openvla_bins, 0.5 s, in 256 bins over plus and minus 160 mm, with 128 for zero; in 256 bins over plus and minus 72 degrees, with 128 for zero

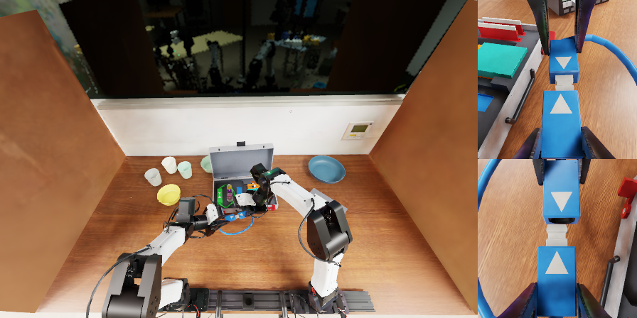R 33 231 796, -48 71 52, -31 -69 65, 24. L -54 259 788, 87 5 49, 31 71 -63, 24. Camera 878, -2 -68 -74

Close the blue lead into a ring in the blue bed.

128 128 128 128 128 128 0 129 128 127 129 128 128 0
